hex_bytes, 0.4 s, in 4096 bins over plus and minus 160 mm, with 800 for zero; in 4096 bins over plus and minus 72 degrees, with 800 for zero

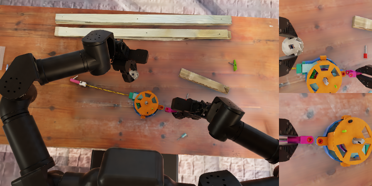R 174 1086 161, -35 93 8, 21 0 98, 16. L -32 998 319, 24 97 -6, -24 0 -97, 42. Camera 1122, 0 97 23, 100 0 0

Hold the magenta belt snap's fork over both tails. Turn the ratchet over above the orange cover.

7EF8097FA7FE7FE801FFF8377D880D8017FD7FAFFF
